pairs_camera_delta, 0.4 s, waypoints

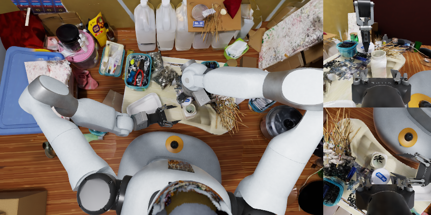R 117 -38 1019, -1 23 97, -86 49 -12, 56. L 84 31 1067, 87 -15 46, 28 93 -23, 70. Camera 1128, 0 -24 -97

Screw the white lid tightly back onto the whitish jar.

R: position x=+25 y=+36 z=+9 rotation rx=-0.3 ry=+0.2 rz=-0.2 grip=-41 | L: position x=+22 y=-4 z=+11 grip=+10
